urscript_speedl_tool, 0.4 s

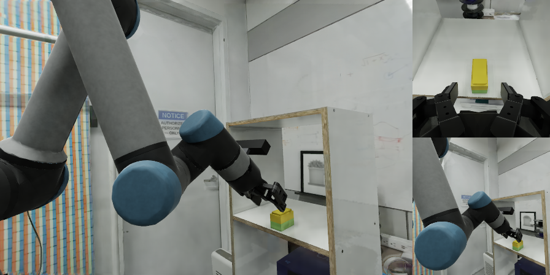R 152 160 520, 58 67 46, 62 0 -78, 62. Camera 235, 0 -3 100, 100 4 0

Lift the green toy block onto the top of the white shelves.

speedl(in_tool([0.004, -0.002, 0.104, 0.00, 0.00, 0.00]), a=5)
rq_move(69)
